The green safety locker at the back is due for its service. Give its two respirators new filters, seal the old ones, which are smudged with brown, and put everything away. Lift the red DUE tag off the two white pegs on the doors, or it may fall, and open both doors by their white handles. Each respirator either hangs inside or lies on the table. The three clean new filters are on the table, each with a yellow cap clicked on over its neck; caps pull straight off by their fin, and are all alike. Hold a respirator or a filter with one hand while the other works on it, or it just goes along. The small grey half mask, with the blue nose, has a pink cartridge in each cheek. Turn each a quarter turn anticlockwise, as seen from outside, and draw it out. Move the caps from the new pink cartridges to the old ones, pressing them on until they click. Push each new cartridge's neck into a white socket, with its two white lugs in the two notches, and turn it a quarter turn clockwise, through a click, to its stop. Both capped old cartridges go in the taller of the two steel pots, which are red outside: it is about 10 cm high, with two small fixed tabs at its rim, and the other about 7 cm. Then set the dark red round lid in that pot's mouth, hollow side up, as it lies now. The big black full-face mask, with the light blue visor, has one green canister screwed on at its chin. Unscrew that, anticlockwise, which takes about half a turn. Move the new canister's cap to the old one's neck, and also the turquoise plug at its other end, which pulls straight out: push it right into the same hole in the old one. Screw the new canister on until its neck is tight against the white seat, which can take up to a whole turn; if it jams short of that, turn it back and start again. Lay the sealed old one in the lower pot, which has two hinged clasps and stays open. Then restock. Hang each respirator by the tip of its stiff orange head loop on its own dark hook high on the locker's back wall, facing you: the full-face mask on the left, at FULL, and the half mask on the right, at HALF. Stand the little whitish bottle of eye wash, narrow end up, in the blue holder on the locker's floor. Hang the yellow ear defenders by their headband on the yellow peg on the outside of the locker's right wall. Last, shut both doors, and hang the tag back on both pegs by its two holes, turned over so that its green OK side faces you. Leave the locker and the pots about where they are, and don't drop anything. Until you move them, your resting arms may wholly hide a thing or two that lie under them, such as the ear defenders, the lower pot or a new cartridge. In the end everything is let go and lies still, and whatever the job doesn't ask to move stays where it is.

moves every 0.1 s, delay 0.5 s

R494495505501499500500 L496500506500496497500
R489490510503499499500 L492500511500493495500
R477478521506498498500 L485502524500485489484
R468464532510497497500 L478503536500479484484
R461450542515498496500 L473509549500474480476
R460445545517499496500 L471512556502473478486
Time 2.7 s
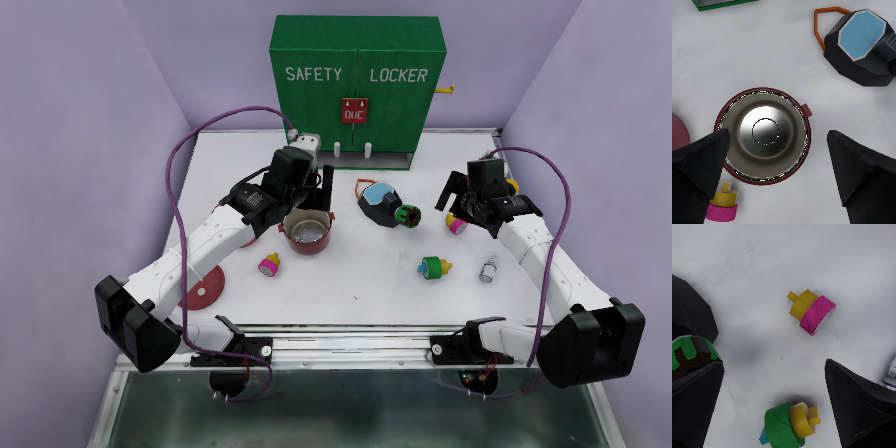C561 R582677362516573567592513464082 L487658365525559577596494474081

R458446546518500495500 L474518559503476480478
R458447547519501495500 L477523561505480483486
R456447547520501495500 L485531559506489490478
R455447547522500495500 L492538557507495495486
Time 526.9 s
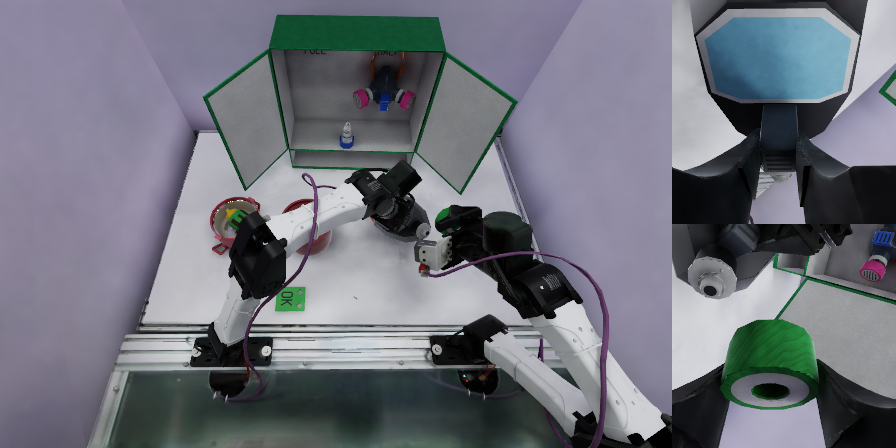C561 R567659341464555576481416552062 L547683357532586541551448569026

L513464516511496487490
L513465514511497488490
L512465514511498488490
L512465514511498488490
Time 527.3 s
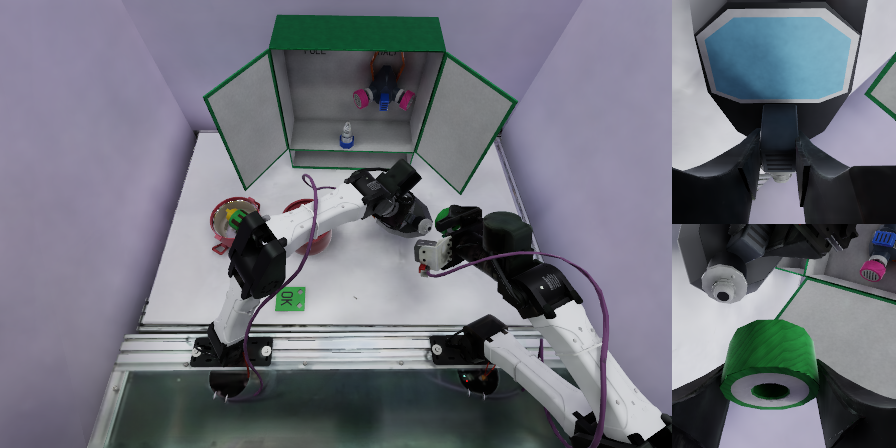C561 R567659341464555576481416552062 L548682359533584544547445569026

L512466513510498489490
L511469511509498490490
L511476510507499491490
L510485507505500494490
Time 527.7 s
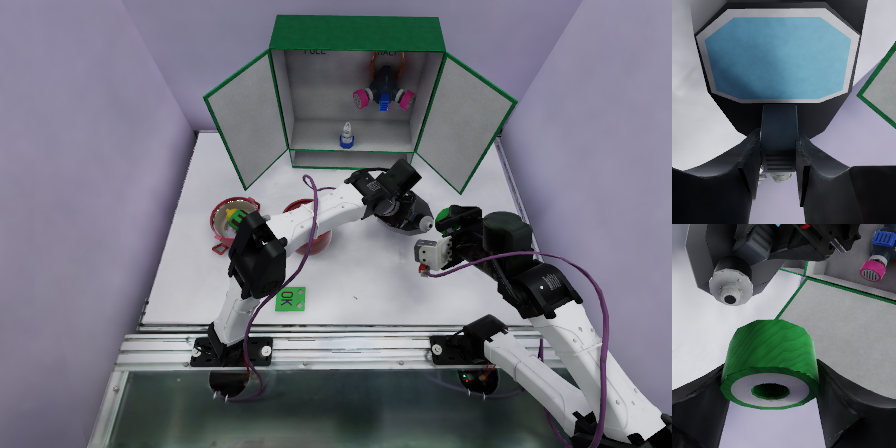C561 R567659341464555576481416552062 L548682360534582545545444569026

L508494504503500496490
L505500502
L503502501
L501504500
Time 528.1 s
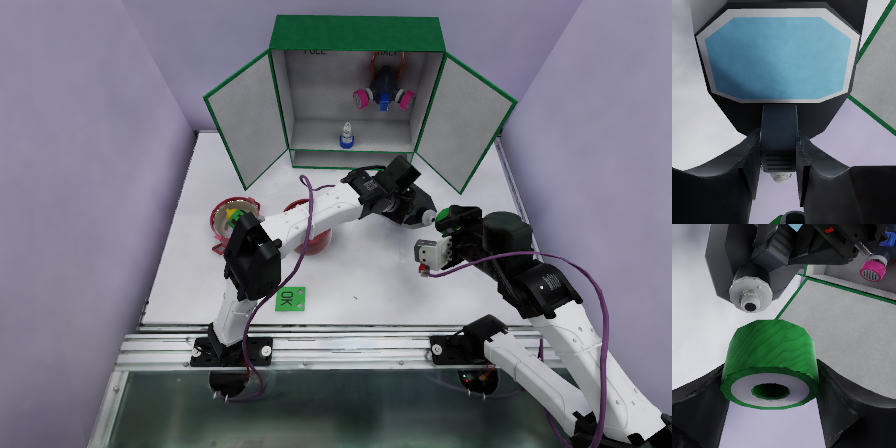C561 R567659341464555576481416552062 L549676362537578551540437567026

L500505499
L500505499
L500505499
R501502501 L500505499
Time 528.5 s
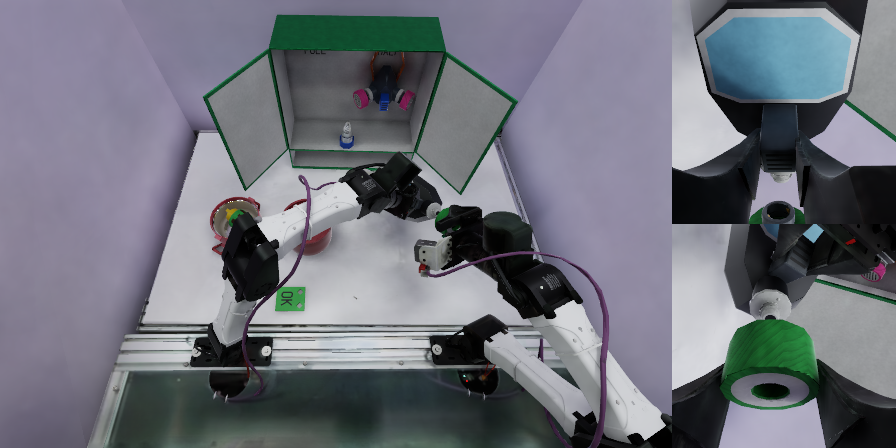C561 R567659341464555576481416552062 L551672364541574554537433564026

R503503504500501500490 L500505499
R504505506 L499505500
R505505509 L499504500
R502504510 L500504500
R498502511502498501490 L501503499
R494500512503497501490 L500503499
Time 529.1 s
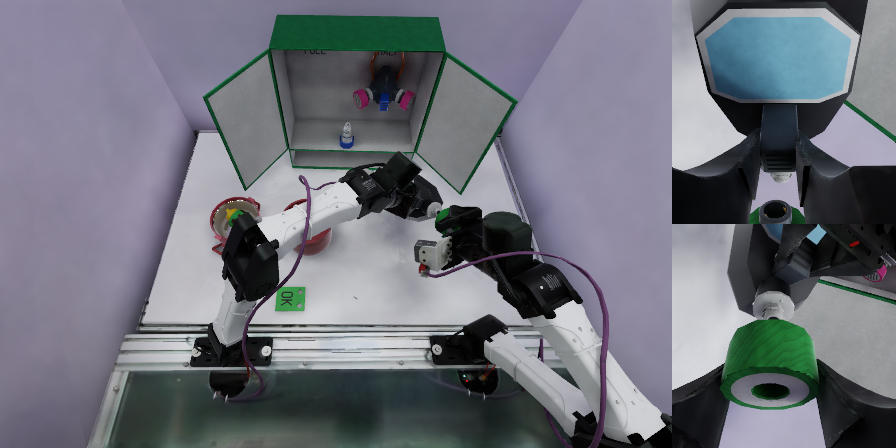C561 R567660341464555575481417552062 L551672364541573554536432564026

R493499511503497501490 L500503500
R493498510503497501490 L500503500
R493497509503497501490 L500502500
R493495508503497501490
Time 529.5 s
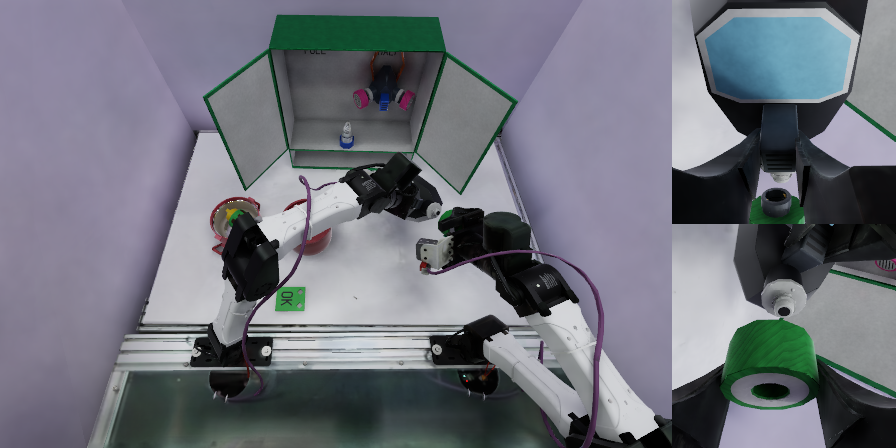C561 R570663342468557576483418555062 L551672364541574554536433564026

R494495507503497501490 L500502500
R494495506503497501490
R495495505503497501490 L500502500
R495495505503497501490
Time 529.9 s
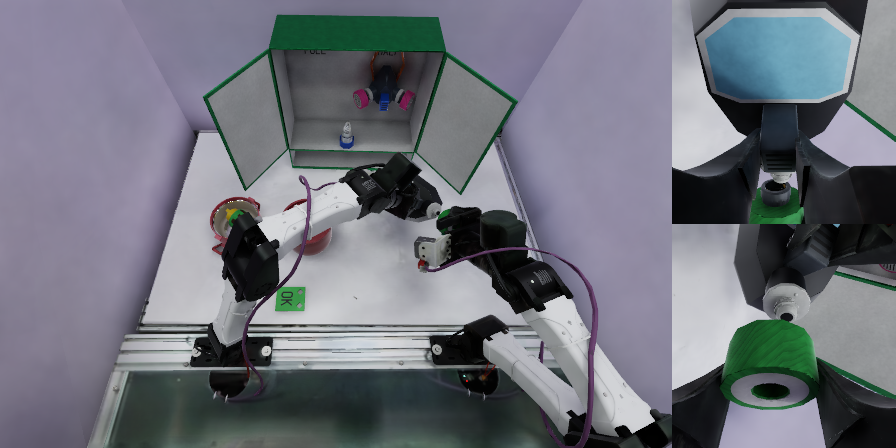C561 R570665344468557575483418555062 L551672364541574554536433564026

R495496504503497500490
R496496504502497500490
R497498503
R498499502
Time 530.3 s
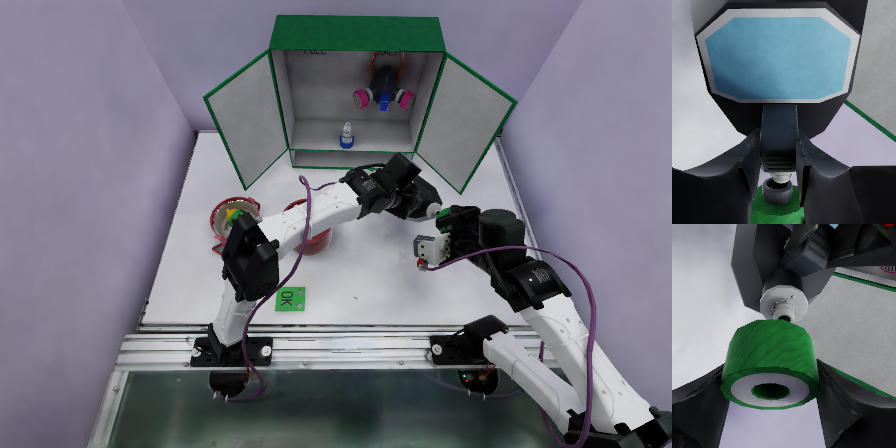C561 R570665345468557576484418555062 L551672364541574554536433564026

R499498501
R500498500
R501498500
hold
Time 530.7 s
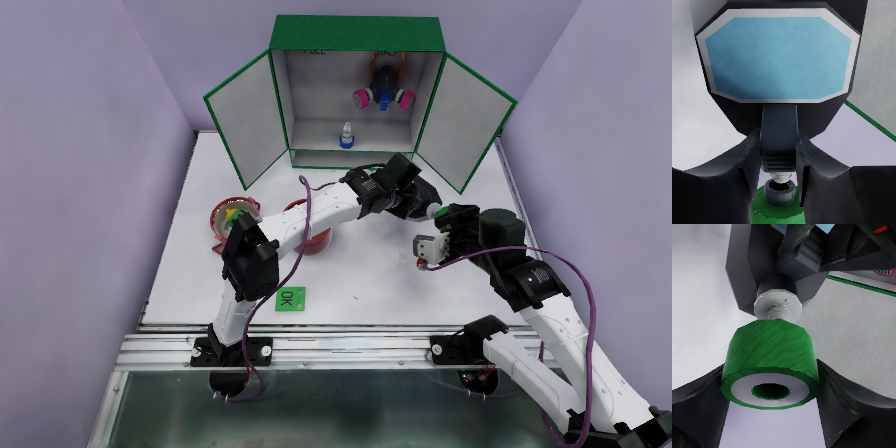C561 R569664346466555576483417553062 L551672364541574554536433564026

hold
hold
hold
hold
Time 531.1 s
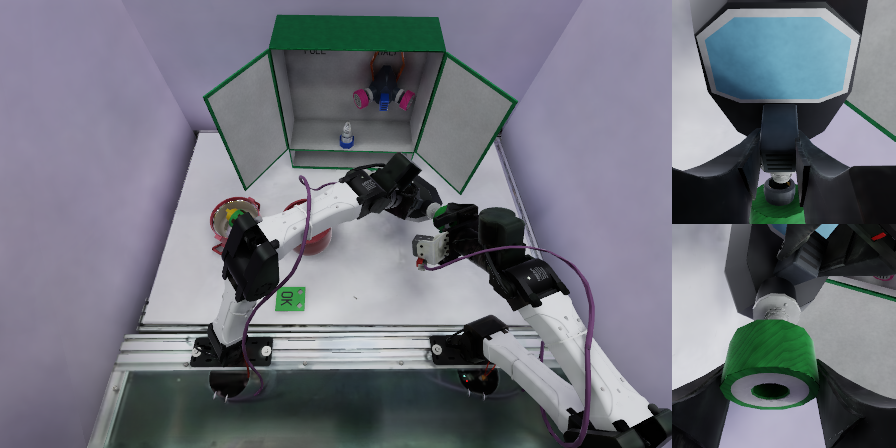C561 R568664346465555576482417553062 L551673364541574554536433564026

hold
hold
hold
hold
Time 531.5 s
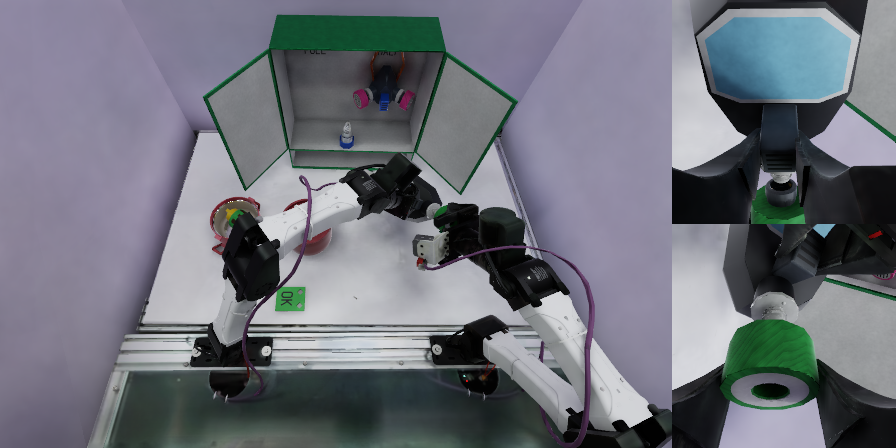C561 R568664346465555576482417553062 L551673364541574554537433564026

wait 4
R499499500
hold
R499499501
R498500501
R498500502
R498501503
R498501504
R498502504
R498501505
R497501505
R497501506
R497501506
R496502507
R496504507
R496504508
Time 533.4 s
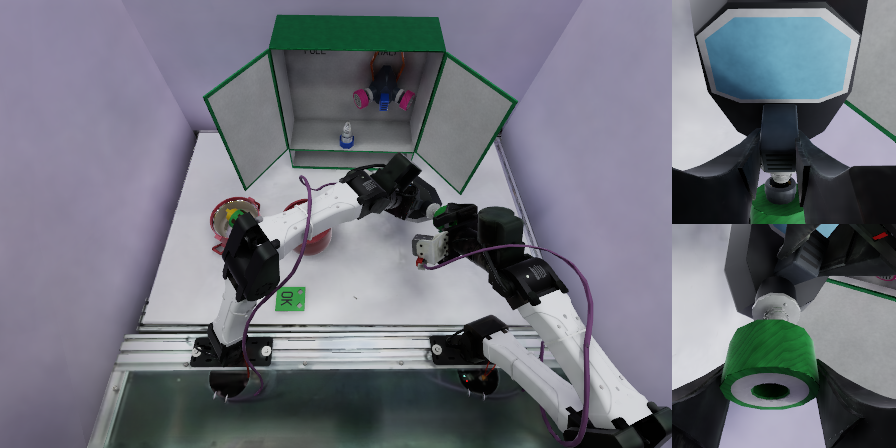C561 R568665346465556575482417553062 L551673364541574554537433565026

R496505508
R497505506
R497505505
R498505503
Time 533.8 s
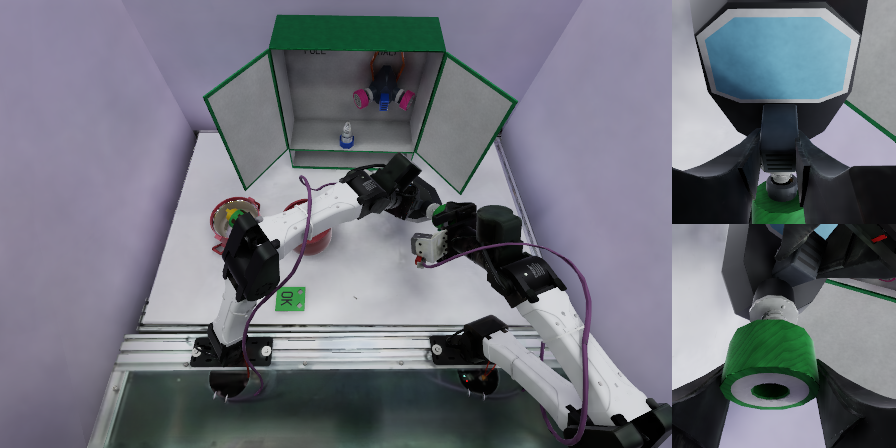C561 R568665347465556575482417553062 L551673364541574554537433565026

R498505503
R498505503
R498505503
R499506502
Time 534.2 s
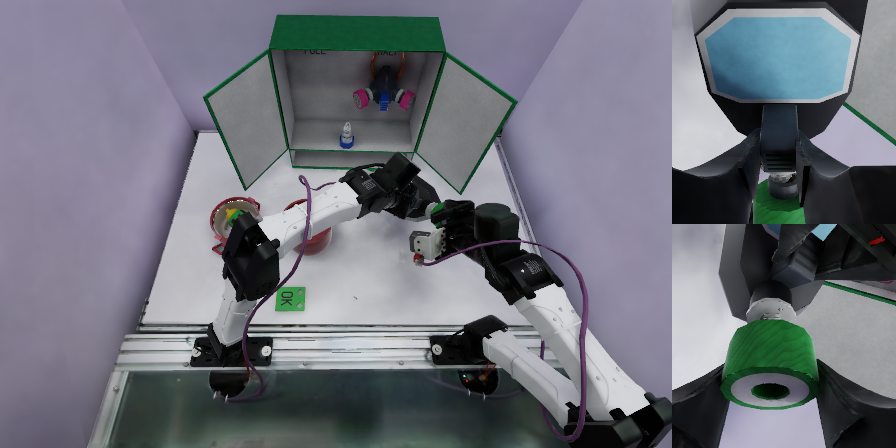C561 R567665349465556575482417553062 L550673365540574554536433565026

R500506501
R501505500
R502504499 L502499498
R502503499 L502499498
R502503499 L502498498
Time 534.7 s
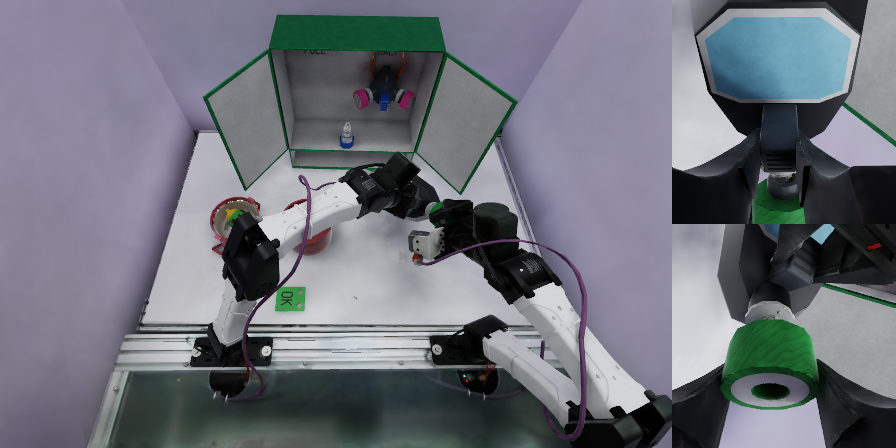C561 R566665349465555576482417552062 L550673365540574554536433565026

R502503499 L502498498
R502503499 L502498498
R502503499 L502498498
R502503499 L502498498
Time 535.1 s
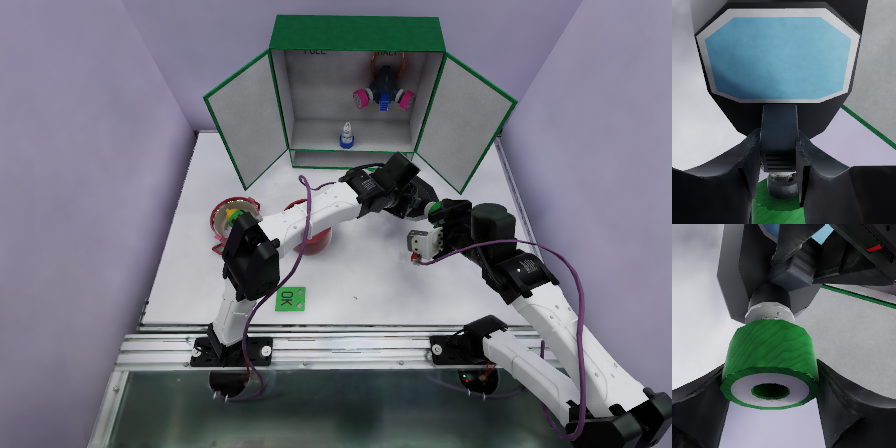C561 R566665350464554576482416552062 L550673365539574555536433565026

R501503499 L502498498
R501502499 L502498498
R500502499 L502498498
R501502499 L502498498
R500502499 L502498498
R501502499 L502498498
R501502499 L502499498
R501502499 L502498499
R500502499 L502498499
R501502499497504506490 L502498499
R502502499494509512490 L502499499
R502502499492513518490 L502498499
R501501500491515521490 L502498499
R501498501490516523490 L500498502
R501497502490517524490 L500496503
R501495503490518525490 L500496503
R501495503490518525490 L500495502
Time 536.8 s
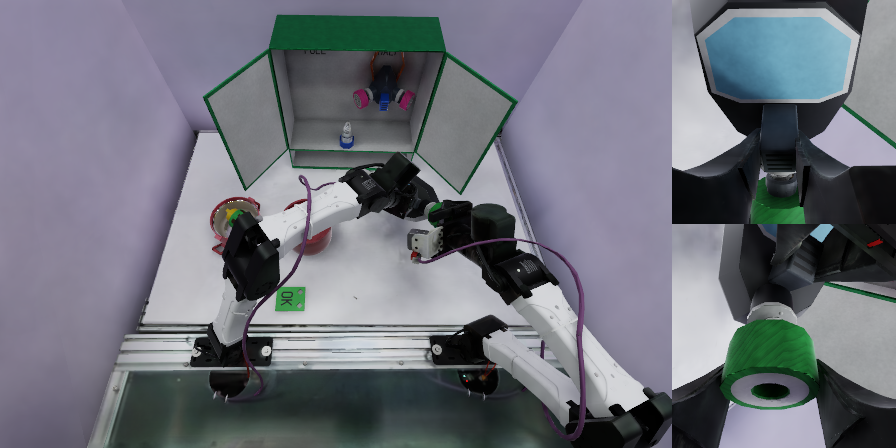C561 R566666349465555576489417555062 L550674365540574554537434565026

R501495503490518525490 L500496502
R501494503490518525490 L500496502
R501494502490518524490 L500496502
R501494502490518524490 L500496502
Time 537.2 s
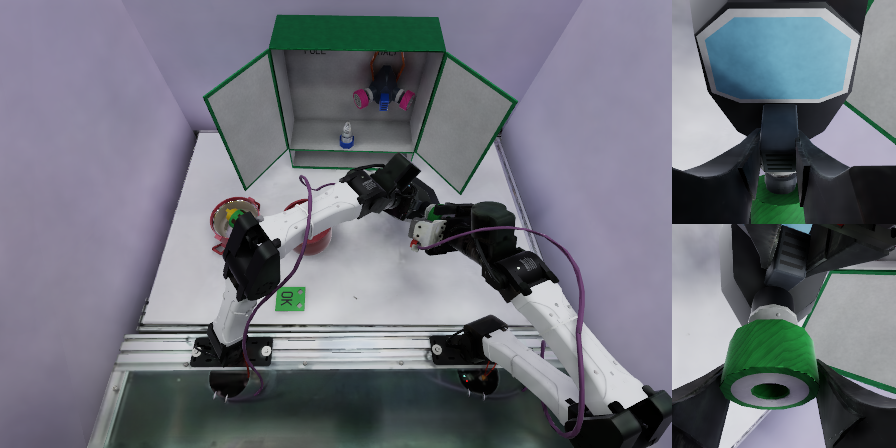C561 R566667349464555576512423562062 L550674364540575553537434565026

R502494502490518524490 L500496501
R502494502490518524490 L500496501
R501494502490518524490 L500497501
R501494502490518524490 L500497500
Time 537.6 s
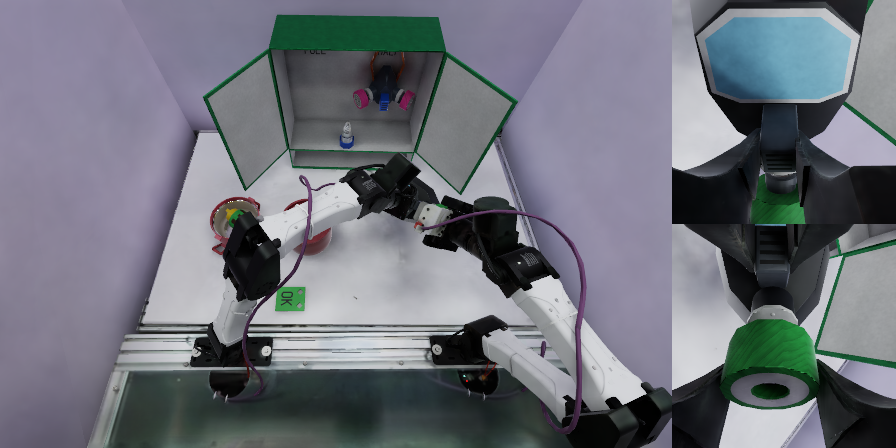C561 R566668349464555576538435565062 L550674365539575553537434565026

R501495502490518524490 L500497500
R502494502490517524490 L500498500
R502494502490517523490 L500498500
R502494502490517523490 L499498500
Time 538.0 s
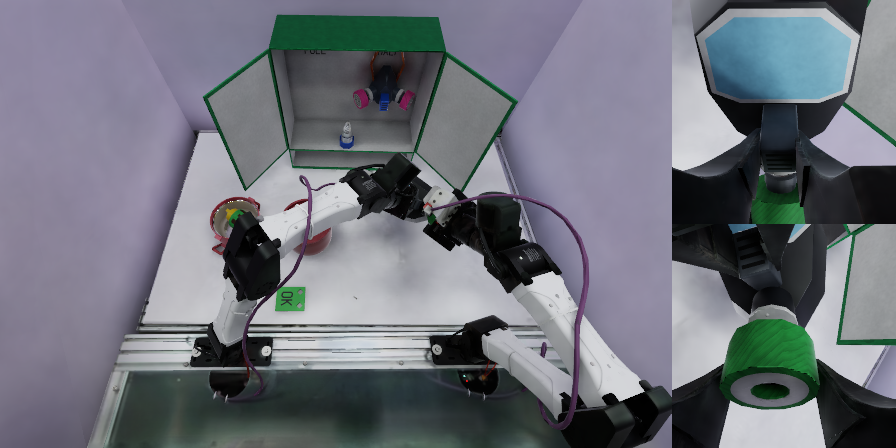C561 R566667349464554576561452563062 L550674365540574554537434565026

R502494502490518523490 L499498500
R502494502490518523490
R502494502490518523490
R502495502490518523490
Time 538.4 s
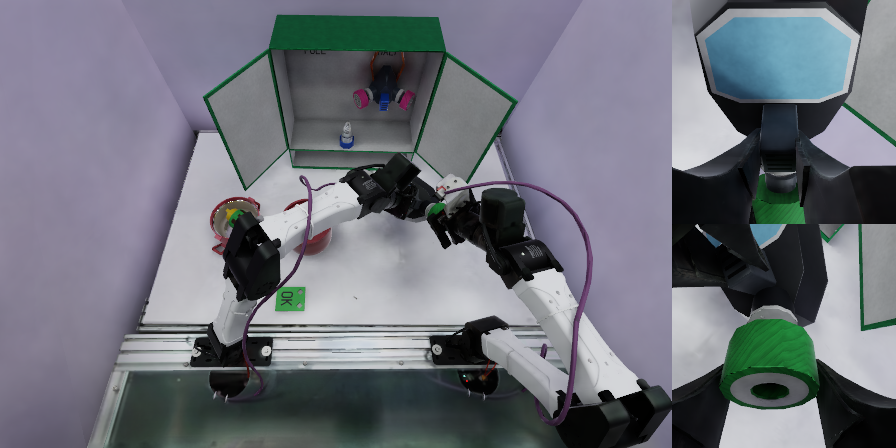C561 R566667349464554576579473556062 L551674365540574554537433565026

R502495502490518523490
R502494502490518522490
R503494503490518522490 L499498501
R503495503490517522490 L499498501
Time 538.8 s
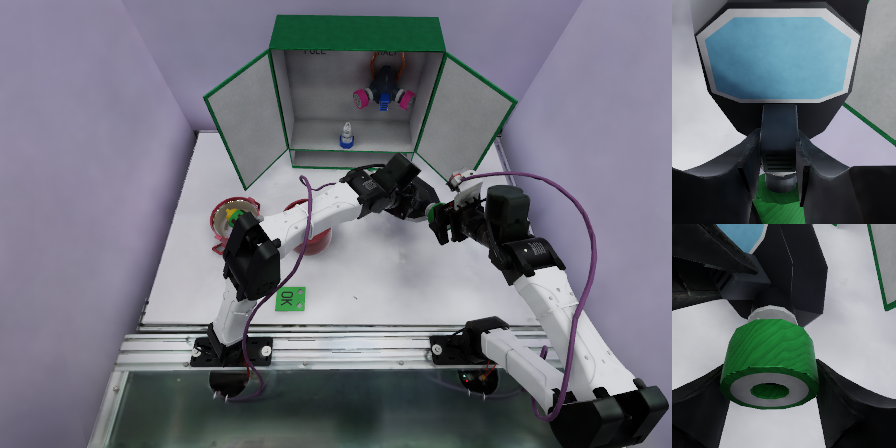C561 R565667349464554576590497544062 L551674365540574554537433565026

R503494503490518522490 L499498501
R503494503491518522490 L499499501
R503495503491518522490
R504495503491518522490
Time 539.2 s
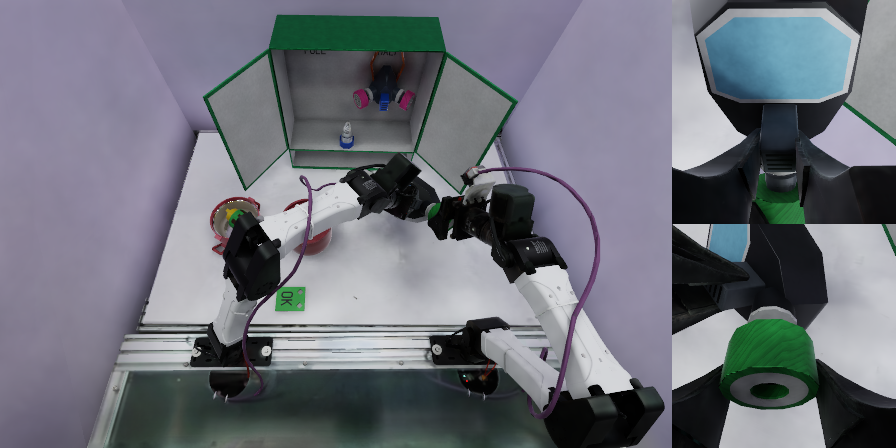C561 R565667349464554576593521529062 L551674365540574554537433565026

R503496503491518522490 L498499501
R503497503491517522490 L497500501
R503498503491517522490 L497501500
R503498503491517523490 L497501500
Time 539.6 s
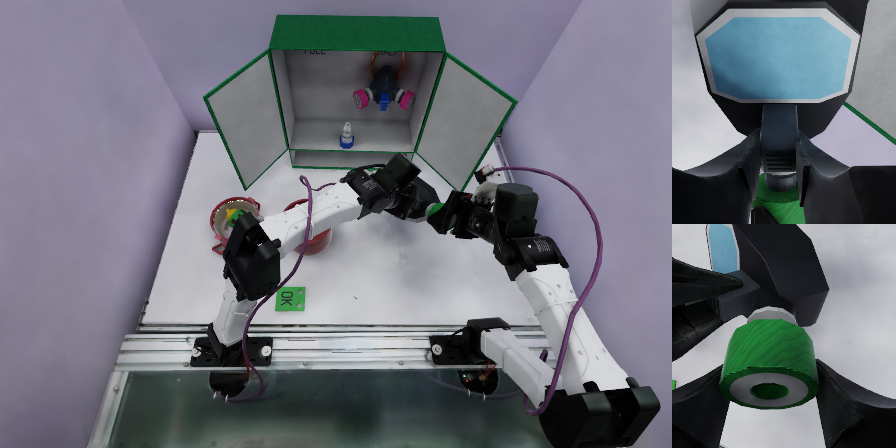C561 R565667349465555576590543511062 L551674365540574554537433565026

R503498503491518522490 L497501500
R503498503491518522490 L497501501
R503499503491518522490 L497501501
R504499503491518522490 L498501501
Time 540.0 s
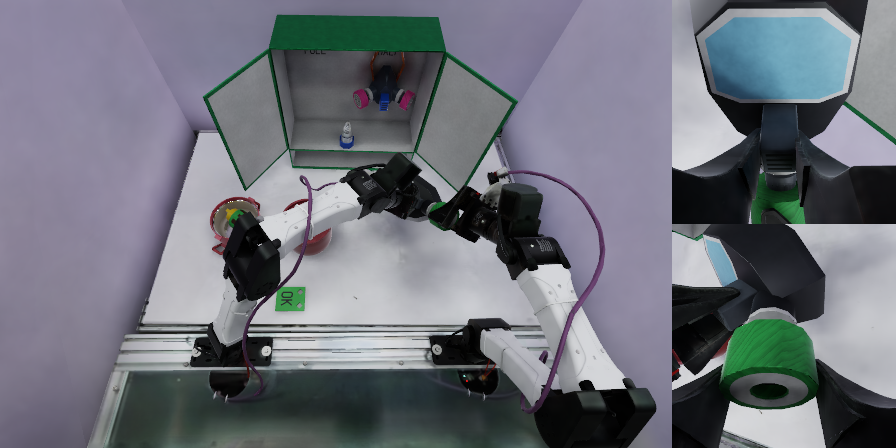C561 R565666349465555576579561492062 L551673365541574554536433564026

R505500503491518522490
R505499503491518522490
R506499504491518522490
R506499504490519522490
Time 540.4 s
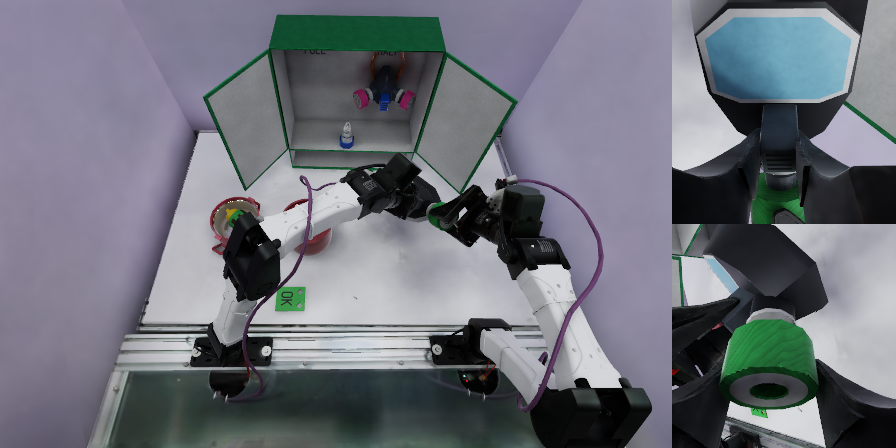C561 R565666349465555576562574474062 L551673365541574554537433565026

R506500504490519521490
R506500503490519521490
R506500503490519521490
R506500503490519522490
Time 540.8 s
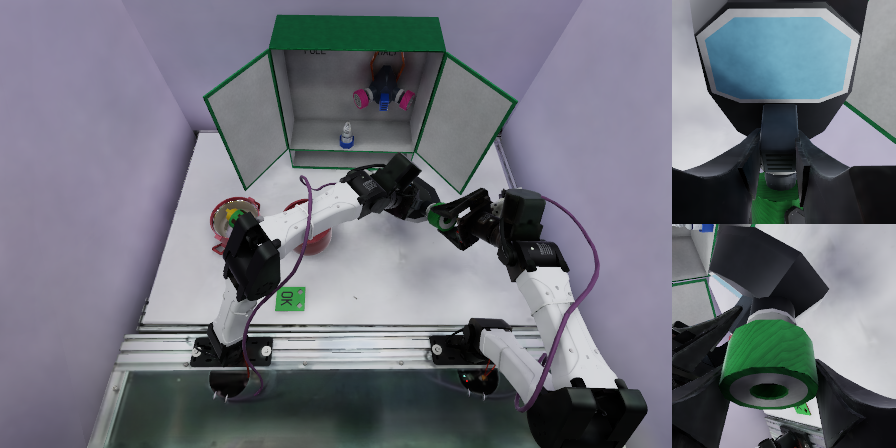C561 R565667349464555575539582458062 L551674365540574554537433565026

R505500503490519522490
R504500503490518522490
R505500503490518522490
R500500500500500500490
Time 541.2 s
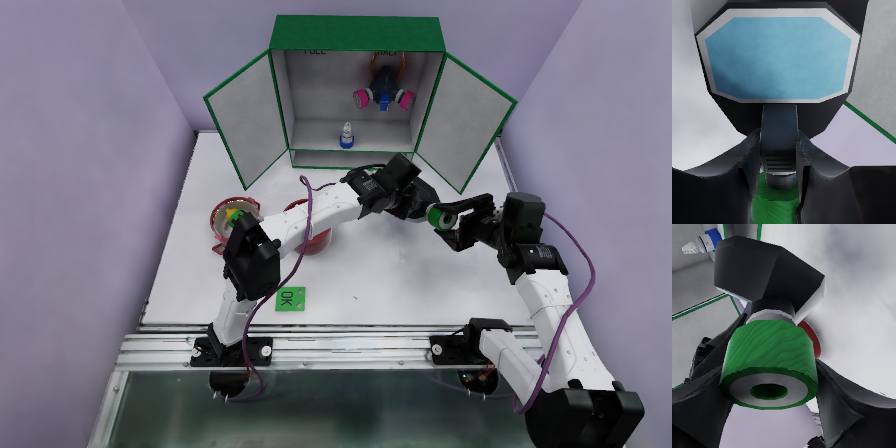C561 R565666350464556575514583446062 L551674364540574553537433565026

R500500500500500500490
R500500500501498497490
hold
hold
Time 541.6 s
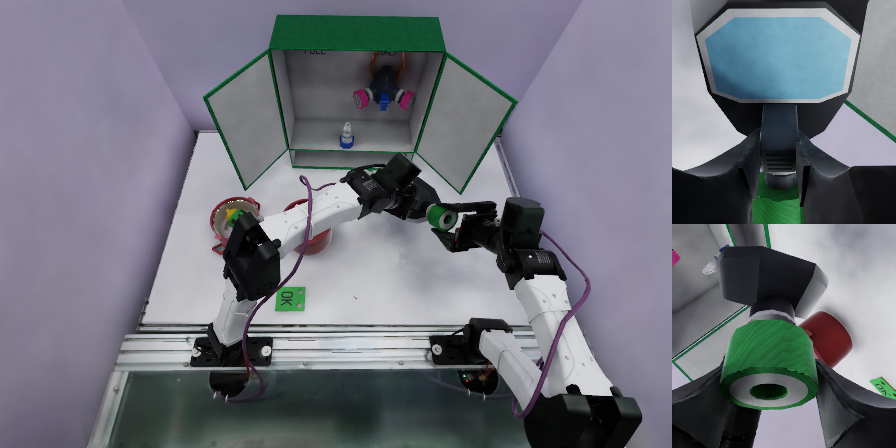C561 R565666350465555576489578438062 L551674364541574553537434565026

R500500500499501501490
R500500500498503504490
R500500500497505507490
R501500500496507509490
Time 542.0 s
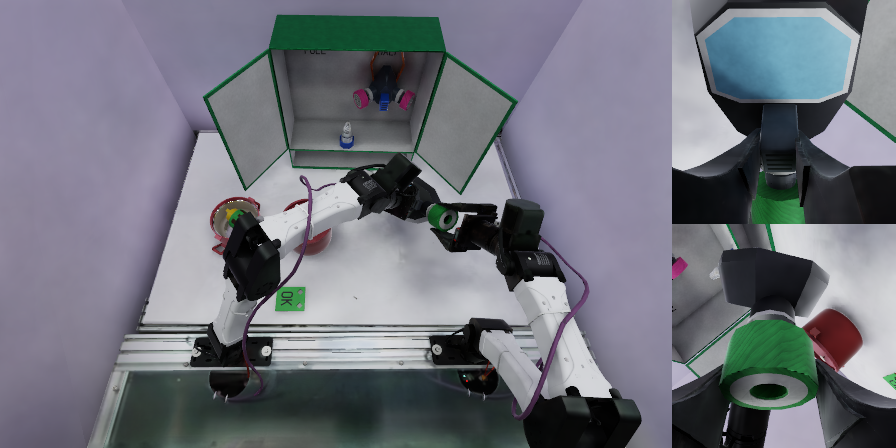C561 R565666350465555576484576437062 L551674364541575553537434565026

R501500500495508510490
R501500500495508511490
R501500500494509511490
R501500500494509512490
R501500500495508510490
R501500500497506507490
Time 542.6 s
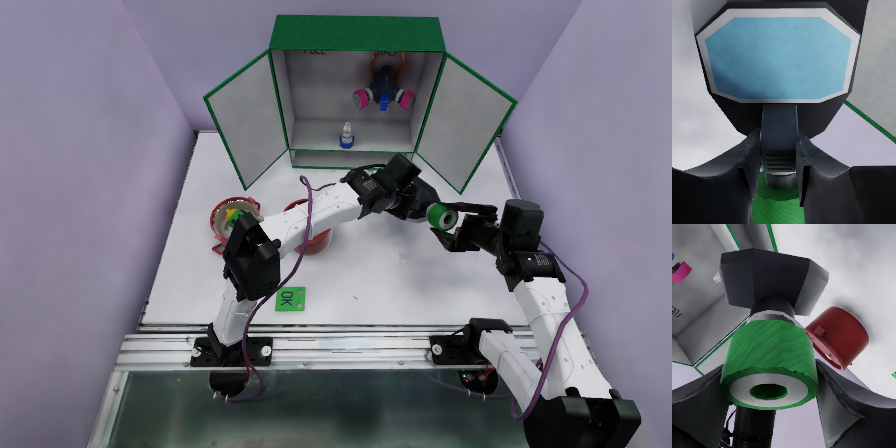C561 R565666350465555576479574436062 L551674364541574553536434565026

R501500500498504505490
R501500500499503503490
R501500500499502502490
hold
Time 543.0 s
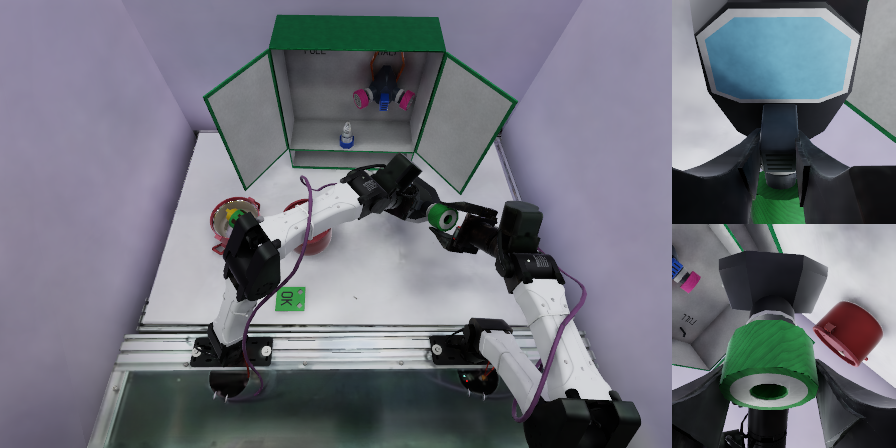C561 R565666350465555576469569435062 L551674364540574553537433565026

R501500500499502502521
R501500500499501501521
R501500500500501501520
hold
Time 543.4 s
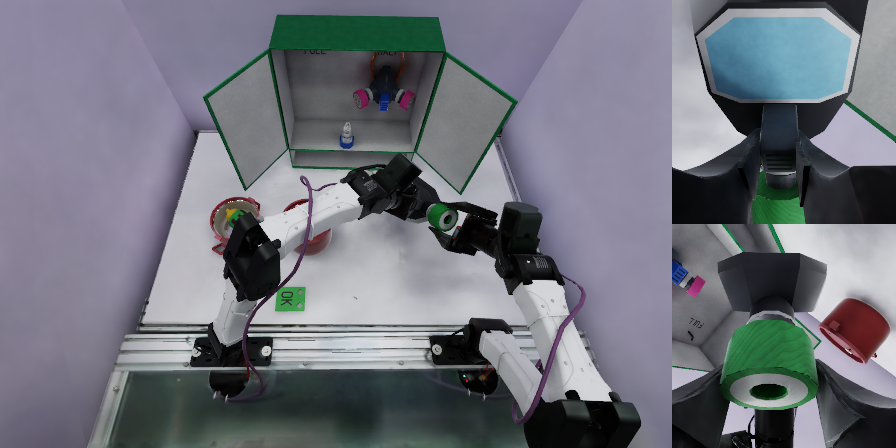C561 R565666350465555576465567435062 L551674364540574553537433565026

R497498499
R497498499 L501503500
R498498500 L500503500
R499498500504495494500 L501503500
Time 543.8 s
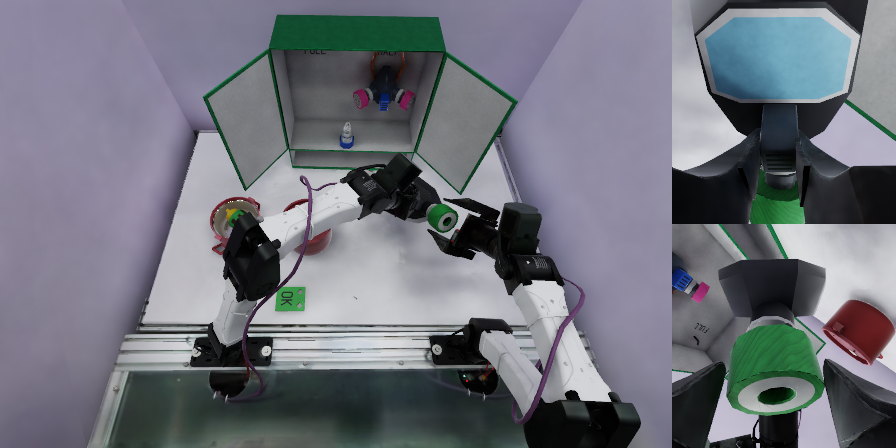C561 R566667350466556576461565435080 L551673364541574554537433564026

R500498500506492490500 L500502500
R499497500511483479500 L500502500
R499496500515477470500 L500502500
R498495501520469460500 L501502499
R497491501524464454500 L501502499
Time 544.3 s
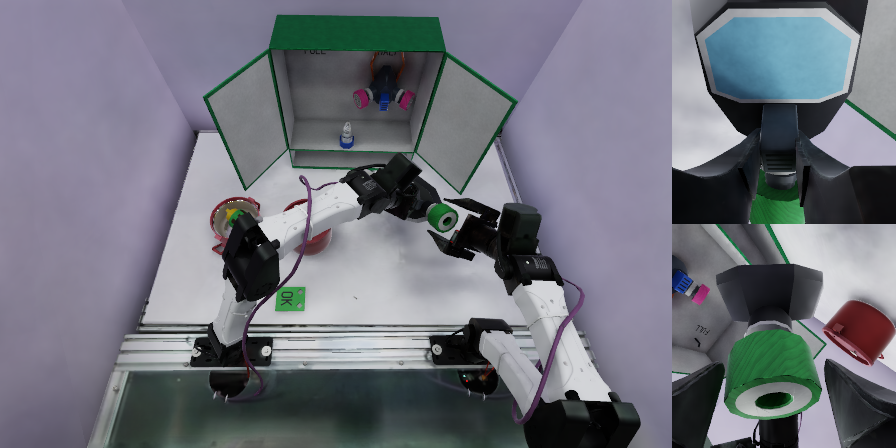C561 R566667350466556576461565434081 L551673364541574554537433564026

R498489500525463452500 L501502500
R498490499525464453500 L500502500
R499491500521470461500 L500502500
R499492500517475468500 L500502500
